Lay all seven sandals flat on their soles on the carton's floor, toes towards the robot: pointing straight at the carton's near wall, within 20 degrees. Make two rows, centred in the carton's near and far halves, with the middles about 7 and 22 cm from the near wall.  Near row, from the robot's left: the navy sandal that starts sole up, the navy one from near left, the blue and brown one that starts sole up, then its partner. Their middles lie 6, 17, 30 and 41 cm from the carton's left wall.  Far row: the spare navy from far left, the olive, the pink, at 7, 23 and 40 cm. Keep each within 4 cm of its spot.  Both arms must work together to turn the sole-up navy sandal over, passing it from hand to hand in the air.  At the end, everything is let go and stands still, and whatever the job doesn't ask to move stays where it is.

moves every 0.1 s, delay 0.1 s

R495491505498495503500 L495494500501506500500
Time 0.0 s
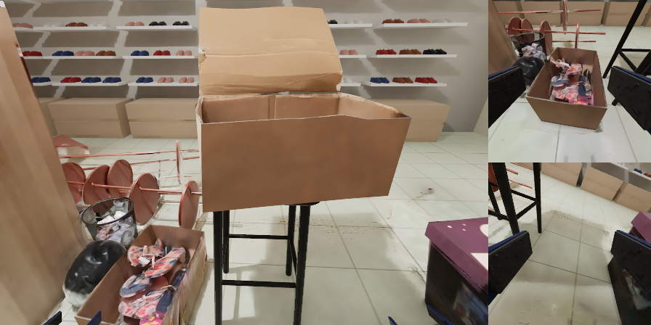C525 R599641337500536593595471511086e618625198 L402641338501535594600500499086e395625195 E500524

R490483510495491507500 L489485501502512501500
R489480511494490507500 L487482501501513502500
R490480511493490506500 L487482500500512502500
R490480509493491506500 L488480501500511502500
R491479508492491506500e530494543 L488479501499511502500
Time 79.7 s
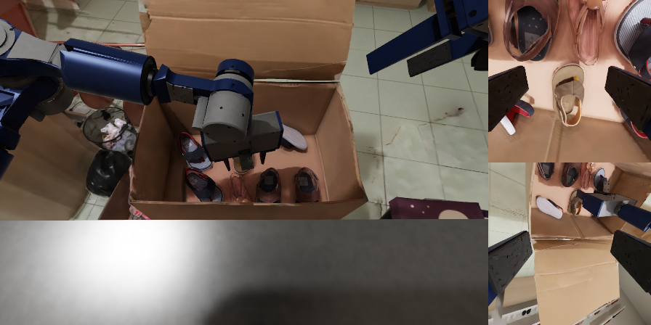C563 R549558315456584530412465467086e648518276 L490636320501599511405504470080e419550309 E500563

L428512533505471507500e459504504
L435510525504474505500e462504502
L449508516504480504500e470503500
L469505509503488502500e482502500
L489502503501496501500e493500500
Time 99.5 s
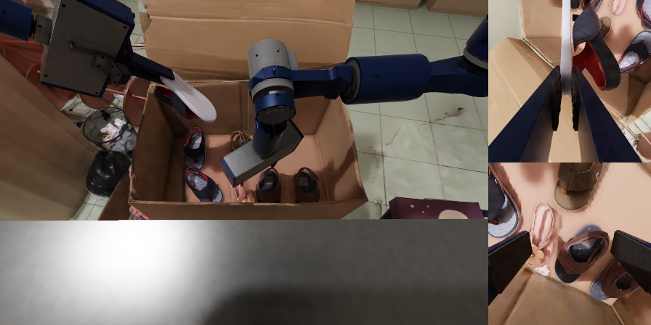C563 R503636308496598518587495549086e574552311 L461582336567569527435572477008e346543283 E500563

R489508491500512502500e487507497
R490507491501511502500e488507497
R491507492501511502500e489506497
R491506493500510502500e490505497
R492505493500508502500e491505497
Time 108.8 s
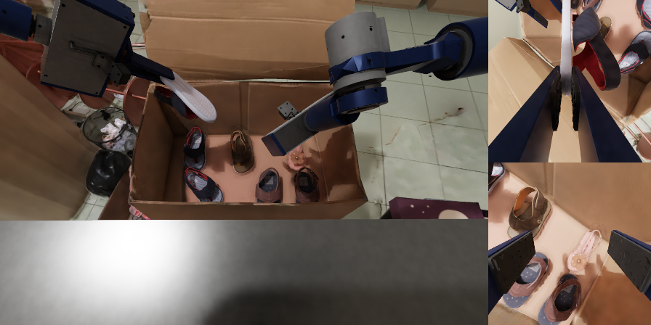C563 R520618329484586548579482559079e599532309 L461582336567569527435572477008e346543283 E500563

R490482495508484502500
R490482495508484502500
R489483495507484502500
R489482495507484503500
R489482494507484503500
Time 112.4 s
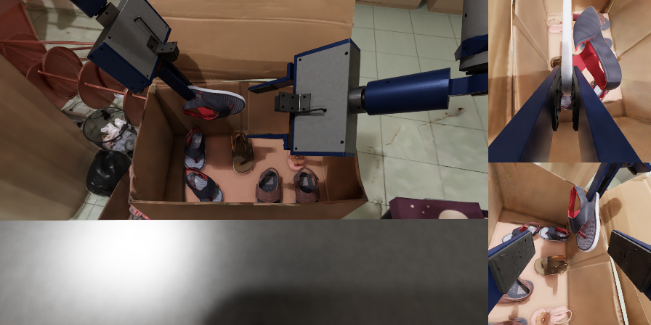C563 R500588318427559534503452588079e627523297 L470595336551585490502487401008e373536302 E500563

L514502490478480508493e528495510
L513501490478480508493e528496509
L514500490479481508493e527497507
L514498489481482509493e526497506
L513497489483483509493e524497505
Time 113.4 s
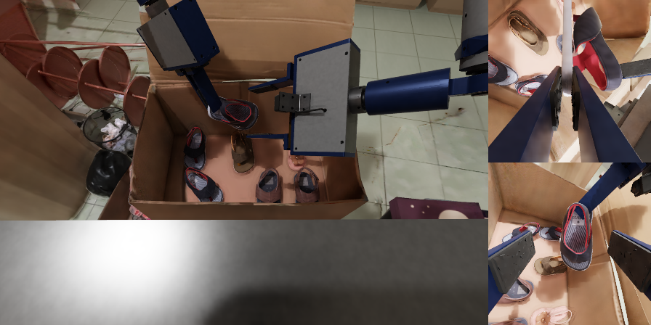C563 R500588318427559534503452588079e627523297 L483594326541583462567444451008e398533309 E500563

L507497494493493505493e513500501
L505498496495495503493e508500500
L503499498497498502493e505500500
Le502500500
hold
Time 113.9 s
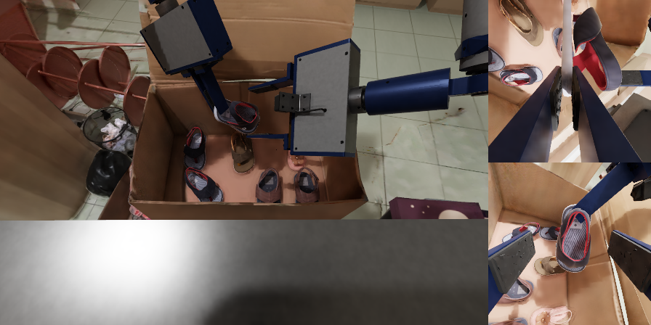C563 R500588318427559534503452588079e626523298 L486593324540582459574445461008e403533309 E500563

hold
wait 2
R497504503
R494508506501502500500
R494509506
R494508506502501499500
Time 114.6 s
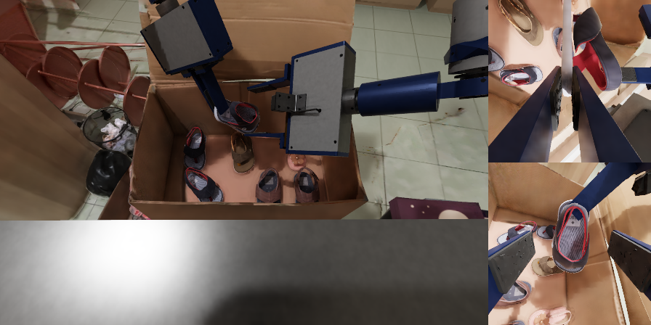C563 R499590320428558537505452587079e624525299 L486593324540582459574445461008e403533309 E500563

R494507505
R494506504
R494505503
R495505503
R496505503501501500500
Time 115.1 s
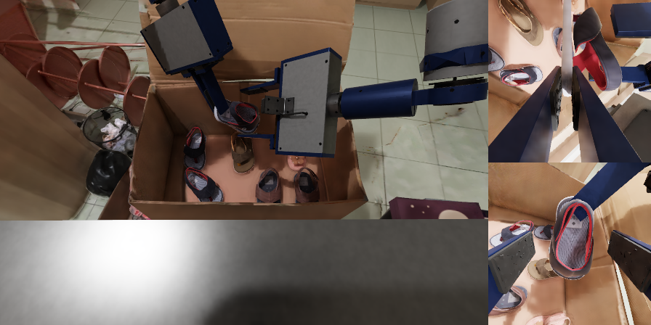C563 R496593323428558538505451587079e620528302 L486593324540582459574445461008e403533309 E500563

R495504503
R497502502
R498502501
R497503501
R496503502
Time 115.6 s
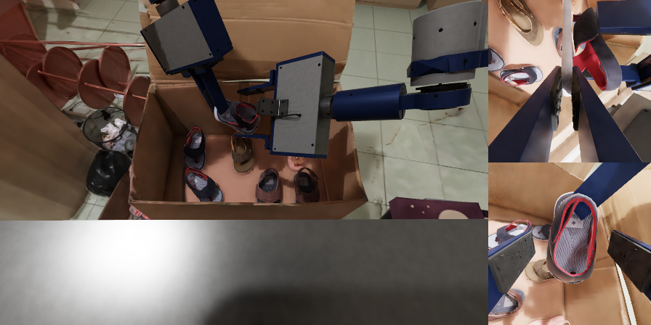C563 R494595324429558539506450586079e618530304 L486593324540582459574445461008e403533309 E500563

R496502502
R497502501
R497502501
R497502501
R497502501
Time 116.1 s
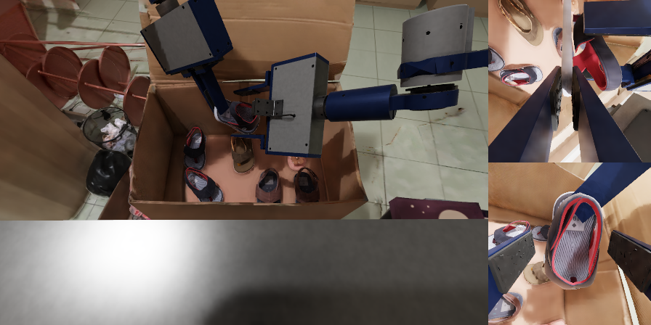C563 R492596325429558539506450586079e616531305 L486593324540582459574445461008e403533309 E500563

R497502502
R497502502
R497502501
R497502501
R498502502
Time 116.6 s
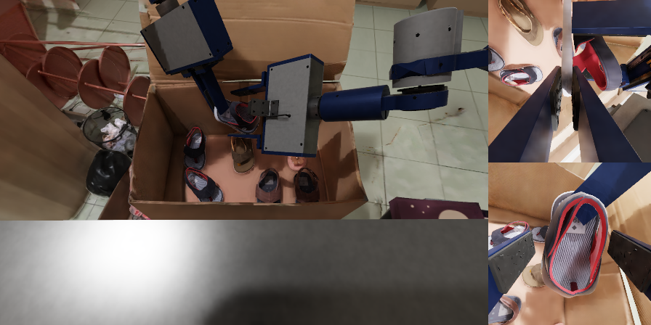C563 R491598326429558539506450586079e615532306 L486593324540582459574445461008e403533309 E500563

R499501501500500500460
R500500500500500500460
R500500499500500500460
R500500500500500500460
R500500500500500500460
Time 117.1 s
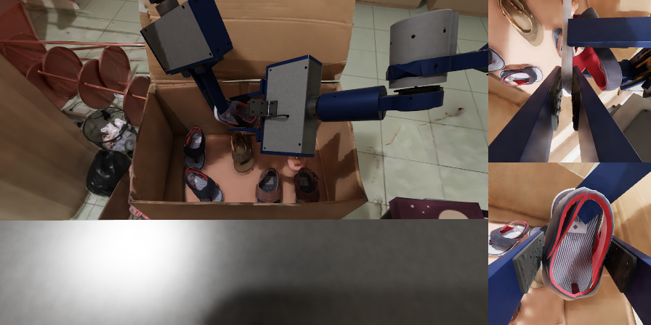C563 R491598326429558539506450586055e615532306 L486593324540582459574445461008e403533309 E500563

R500500500500500500460
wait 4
R500499500 L500500499500500500514
L500500499500500500512
L497495503500500500540
L495490506500500500540
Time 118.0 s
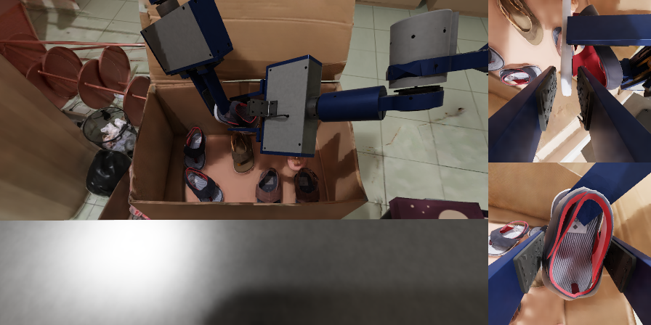C563 R491598326429558539506450586054e615532306 L485592324540582458574445462042e403533309 E500563

L495488506500500500540
L496488505500500499527
L497487504500500499510e499500500
R501502500 L498485504
R504497500 L499491503
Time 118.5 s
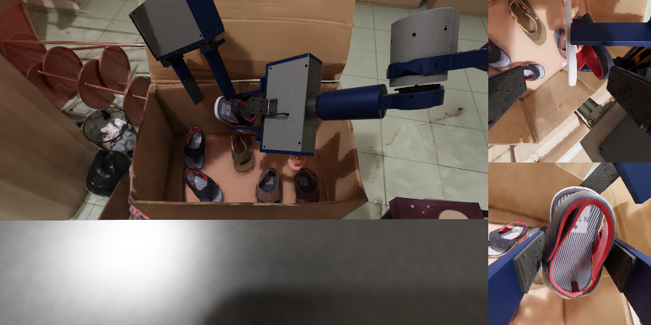C563 R491598326429559539507450587054e616531305 L482585328540582459574445462084e404532309 E500563

R508492500 L499498501
R511491500499499500490
R511491500 L500499500
R511490501
R510490500 L500499500
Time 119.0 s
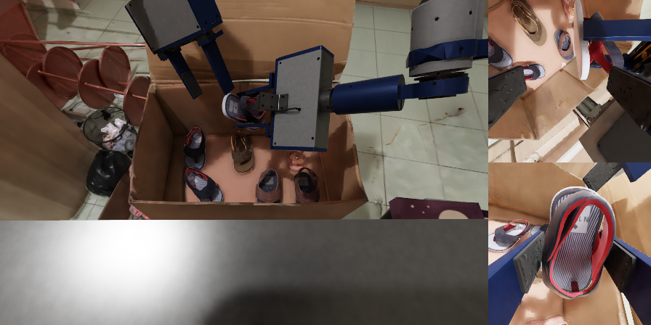C563 R496594326428559538505451587054e620528302 L482585328540582459574445462084e405531309 E500563

R510491500499499500490 L500498500
R509492500
R508492504 L500499500
R508492507499499500490 L500499500
R509492507 L499498501
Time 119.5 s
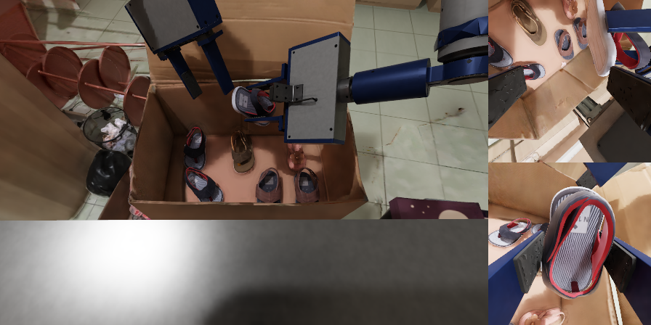C563 R500589327428560535503452587054e626524298 L482585328539582459574445462084e405531309 E500563

R508493507499499501490
R507493506
R507494505498500500490 L500499500
R506495505
R505495505 L500499500
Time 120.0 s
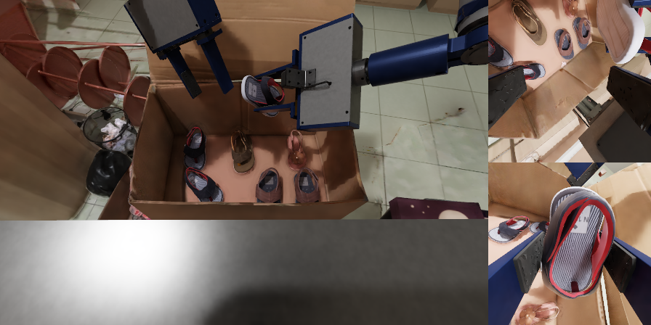C563 R504586330427560533502453588054e630523295 L481584328539582459574445462084e405531309 E500563

R504495505499499500490
R504496504 Le498504501
R503497502 Le498504501
R502497502 L500499500
R503497503
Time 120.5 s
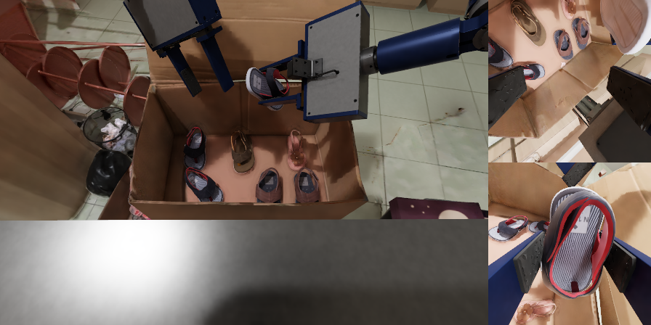C563 R506584332427560532501454589054e633524294 L482583328540582459574445461084e405531309 E500563

R503497503500499500490
R503498502
R503498502 L500499500
R502497503 L500498500
R502497503499500501490 L500499501
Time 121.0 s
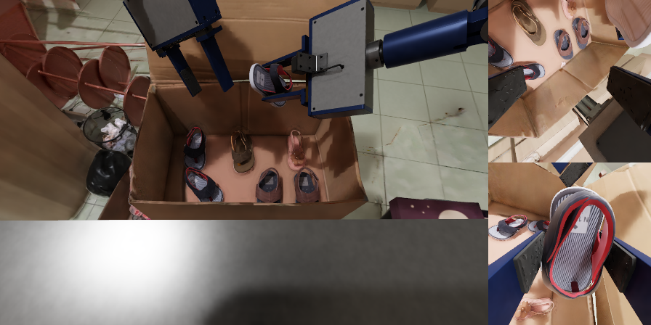C563 R507583333427560532500454589054e634525293 L482583328540582459574445461084e405531309 E500563

R503497502 L500499501
R503498502
R502498502500499500490 L499499500
R502498502
R503497502
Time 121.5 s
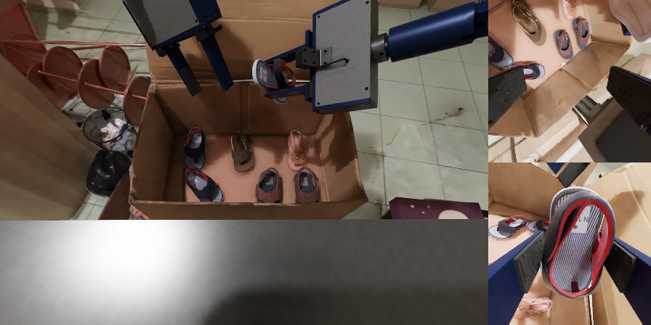C563 R509582334426560531500454589054e635527293 L482583328540582459574445462084e406531309 E500563

R503497503 L500499500
R501499502
hold
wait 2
L499504500502502500500e498500500
L495516498505506502500e497503501
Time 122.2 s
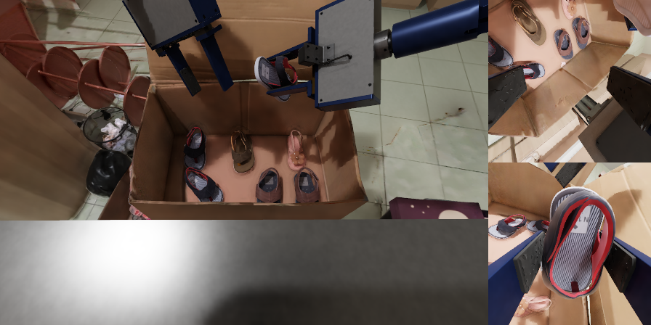C563 R509581335426560531500454589054e636527292 L481583328539583459574446460084e405532309 E500563

L490530496508512504500e497507502
L485543494511519505500e497510502
L482552493513525506500e497513503
L480555491515531506500e497515503
L479557489516536505500e495516502
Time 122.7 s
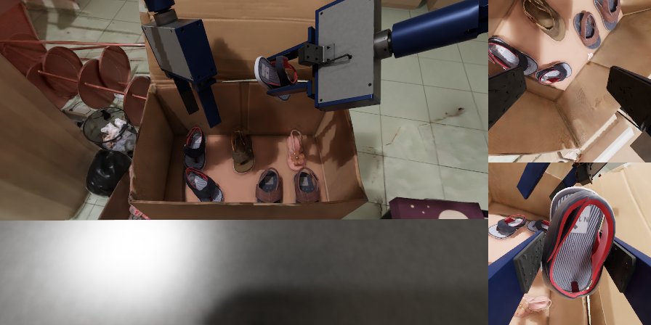C563 R509581335426560531500454589054e636527292 L473607324515594468553465423084e403537310 E500563

L481555487515540503500e495518502
L484550487514543502500e495518502
L489545484512544501500e496518501
L495539479510544499500e496517501
L500532478509542497500e494516500
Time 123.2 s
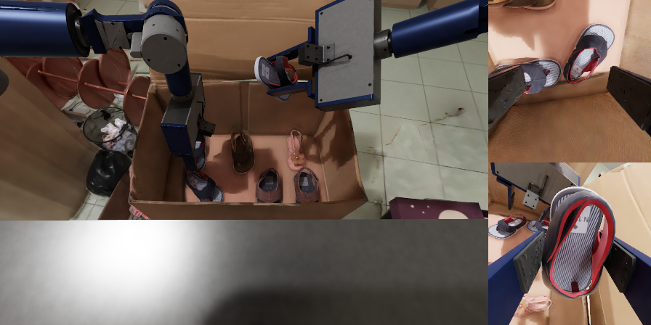C563 R509581335426560531500454589054e636527292 L466633316496599490477489403084e401546311 E500563

L504524478507537496500e495514500
L505517479505531496500e496511500
L505512482503523497500e497508500
L503507488502513498500e499505500
L501502496501504499500e499502500
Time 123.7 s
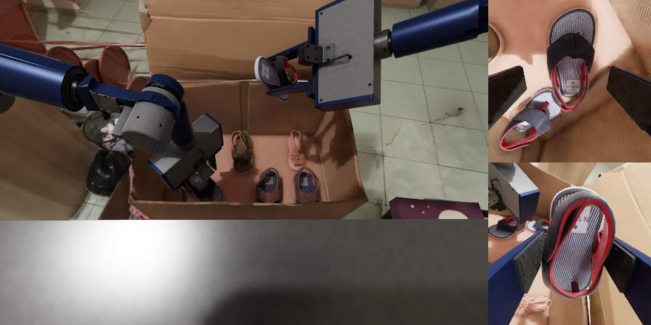C563 R509581335426560531500454589054e636527292 L468641306499600500432500427084e399551311 E500563

hold
hold
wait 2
L500506499500501500500
L500512499
L500514498500502500500
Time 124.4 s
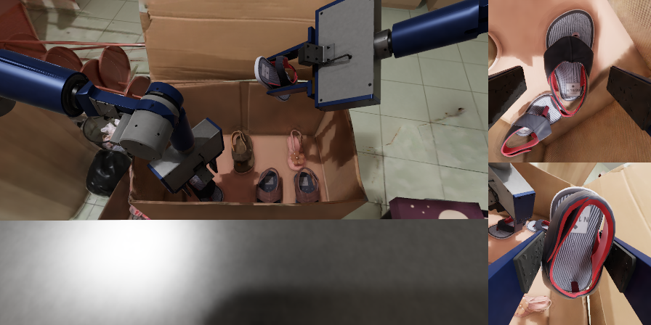C563 R509581335426560531500454589054e636527292 L468644306500600500431500428084e399553311 E500563

L500511498
L500510499
L500512500
L500514500
L500511500
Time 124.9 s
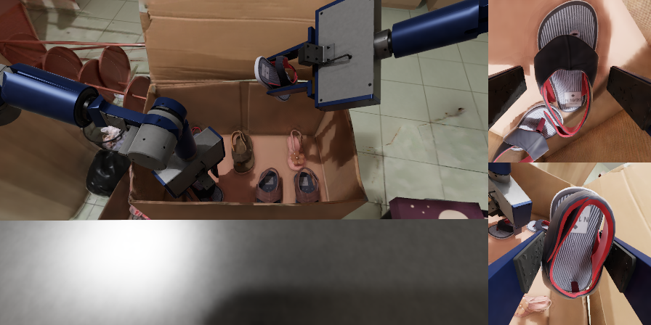C563 R509581335426560531500454589054e636527292 L468650305500600500430500429084e399557310 E500563

L500511499
L500513500
L500509500
L500503500500501500460
L500500500500501500460
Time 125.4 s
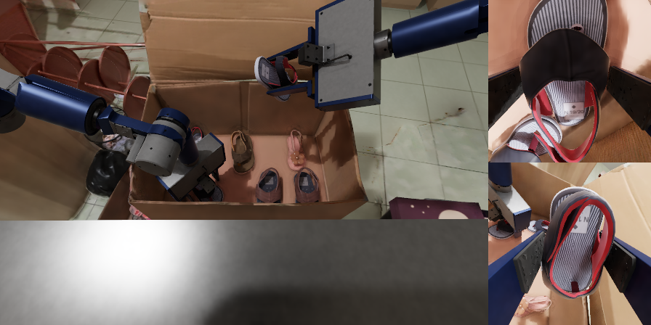C563 R509581335426560531500454589054e636527292 L468655305500600500430500429062e400560310 E500563

L500500500500500500460
L500500500500500500460
L500500500500500500460
L500500500500500500460
L509479500500507500490
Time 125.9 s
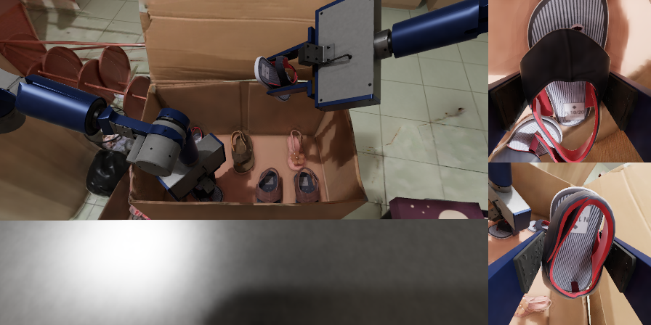C563 R509581335426560531500454589054e636527292 L468655305500600500430500429059e401559310 E500563

L517459500500514500490
L515473500500511500490
L509493501500507500490
L507499500500506500490
L506499500500505500490
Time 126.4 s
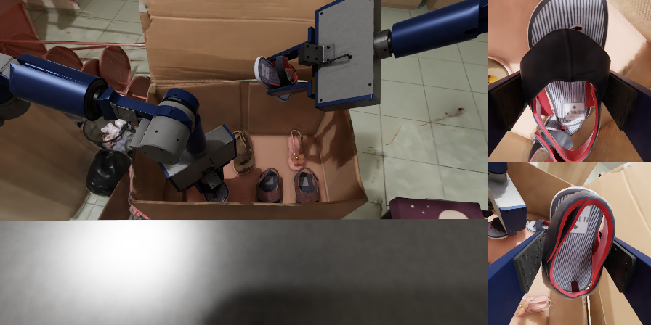C563 R509581335426560531500454589054e636527292 L475645306500600500418500443059e405553311 E500563

L505499500500504500490
L505500500500504500490
L505500500500504500490
L503500500
L503499500500503500490
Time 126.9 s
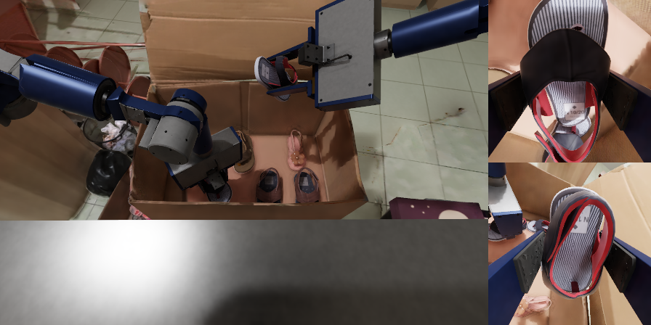C563 R509581335426560531500454589054e636527292 L477645306500600500414500449059e408553311 E500563

L505499500500505500490
L505500500500506501490
L504500500500506500490
L504499500500505500490
L505499500500505500490
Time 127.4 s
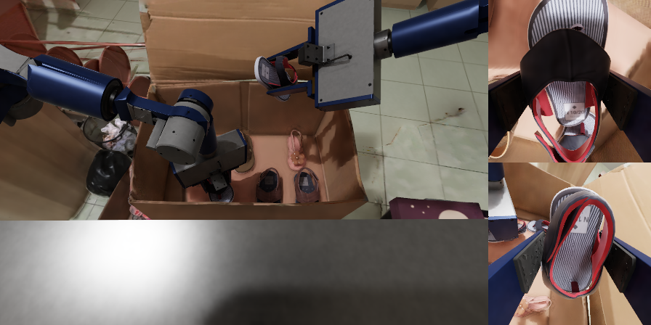C563 R509581335426560531500454589054e636527292 L479645306499600500409499458059e410553311 E500563

L504500499500504500490
L503500500500509500490
L503500500500516500490
L502500500500517500490
L501499500499517500490
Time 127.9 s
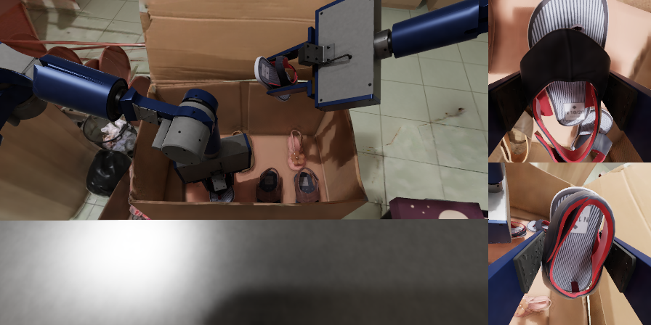C563 R509581335426560531500454589054e636527292 L480645305499600500402499480059e411553311 E500563

L500499500500513500490
L500500500500509500490
L500500500500504500490
hold
hold
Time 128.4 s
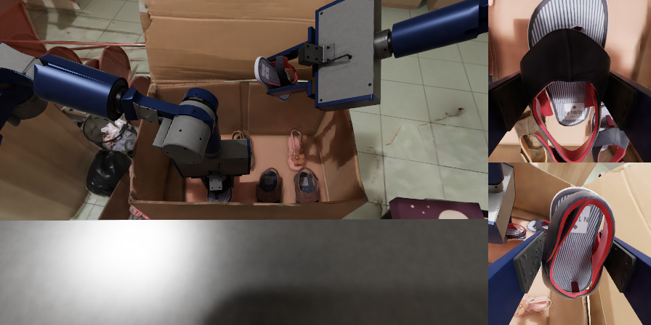C563 R509581335426560531500454589054e636527292 L481645305499600500400499494059e411554311 E500563

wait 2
L501505497499500499490
L501511495
L501513494499500498490
L501509495
L500509497
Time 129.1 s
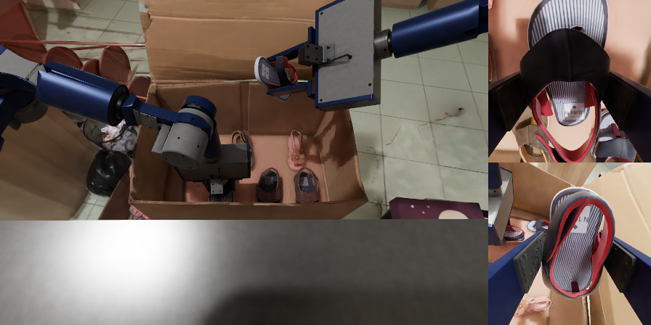C563 R509581335426560531500454589054e636527292 L481649303502600499400502494059e411556311 E500563

L500512498500500499490
L500514499
L500511499
L500505499499500500516
L500501500499500500516
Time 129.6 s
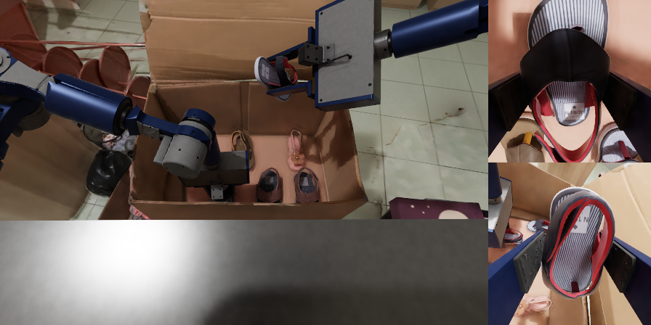C563 R509581335426560531500454589054e636527292 L482654303503600499400503494065e410559310 E500563

L500500500500500500509
hold
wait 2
L499477500
L498455500
L493450502500500498511
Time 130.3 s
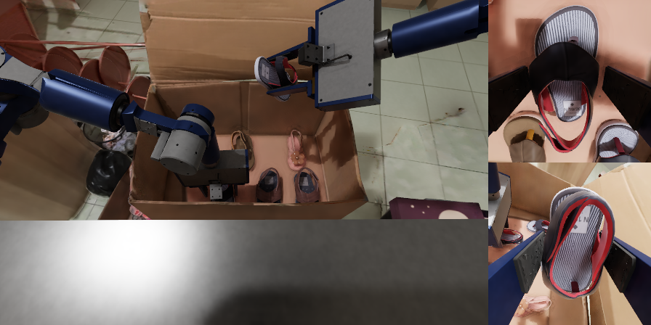C563 R509581335426560531500454589054e636527292 L481646302503600498400503494075e408555310 E500563

L487451503500500497511
L484451504501500496500
L484451503501500496500
L483451503500499496500
L483451503500500495500
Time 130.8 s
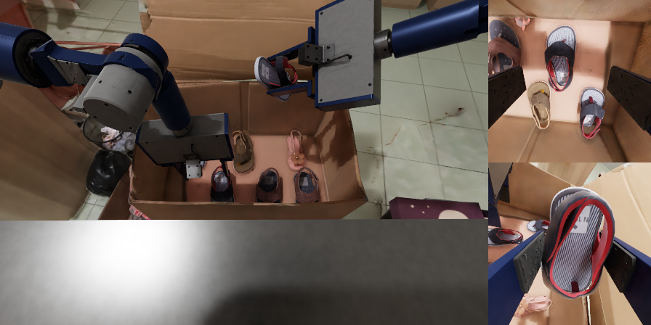C563 R509581335426560531500454589054e636527292 L473619303510599497401510494086e395542309 E500563

L482452503500500495500
L483452503500499496500
L488465502
L493479501501500498500
L496490500
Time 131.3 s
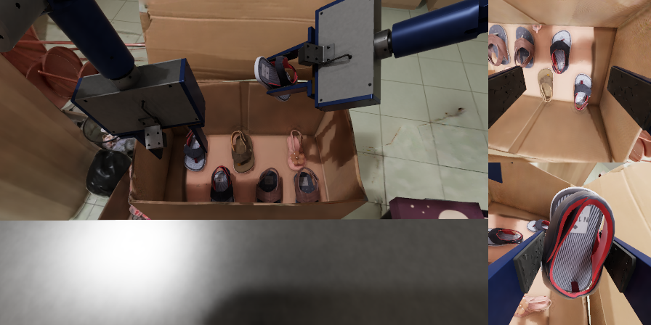C563 R509581335426560531500454589054e636527292 L466598305517599498402517494086e384533306 E500563

L498498500
hold
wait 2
L482487503
L464475505
L458471506
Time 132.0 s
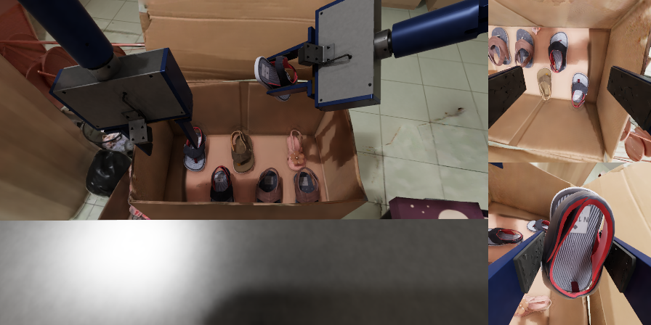C563 R509581335426560531500454589054e636527292 L458593306517599498402517494086e377532303 E500563

L458471506
L458471506
L458471506
L457471506
L458470505
